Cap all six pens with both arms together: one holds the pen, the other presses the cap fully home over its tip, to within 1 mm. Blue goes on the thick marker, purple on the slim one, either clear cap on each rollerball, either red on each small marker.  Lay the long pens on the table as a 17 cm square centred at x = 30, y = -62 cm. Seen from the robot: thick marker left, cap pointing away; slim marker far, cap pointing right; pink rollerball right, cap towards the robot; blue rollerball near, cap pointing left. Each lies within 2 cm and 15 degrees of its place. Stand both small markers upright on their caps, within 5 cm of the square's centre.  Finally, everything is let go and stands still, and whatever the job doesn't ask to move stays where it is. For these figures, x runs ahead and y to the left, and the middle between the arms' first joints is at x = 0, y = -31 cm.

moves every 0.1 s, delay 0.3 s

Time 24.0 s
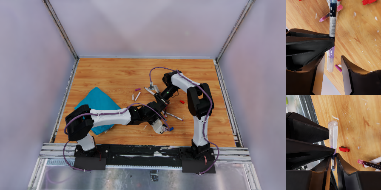C559 R517723349435559452528577557009 L514721352553575539441566453031

R561504486515483481492 L455465514506493504500
R584500487523478475492 L453463518508490504500
R601495497534473470492 L457478520507489506500
R609494507541470466492 L459492522506488509500
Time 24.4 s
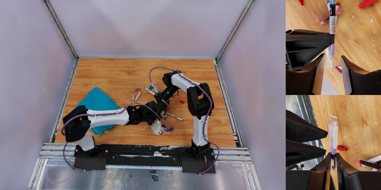C559 R519724349438561452526575561009 L514717349557575534441566454032

R610500508541468463492 L461500523506488511500
R609507508540469462492 L462502523506488511500
R598512504534475465492 L463501523506488511500
R588514503529480468492 L463501524506488510500
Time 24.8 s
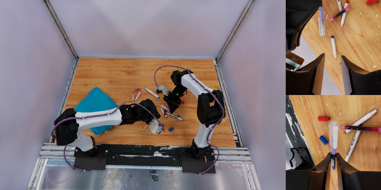C559 R540722351458585468523544587009 L512709348562571534444570456032

R566516505521486474492 L466500521506489510500
R549520506515491479492 L473499516506491508500
R534528504508495483492 L481499511506493507500
R527534500504497486492 L488501508505495505500
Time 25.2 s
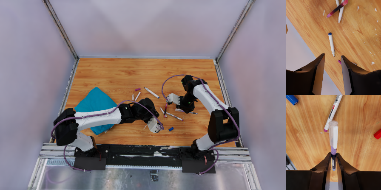C559 R563725351484598494509508599009 L509710350558573536443568454032

R523533495501499488492 L492501507503496503500
R522532492498500489492 L496500505502497502500
R521526491498501489492 L499499503
R521520491498501489492 L501499502
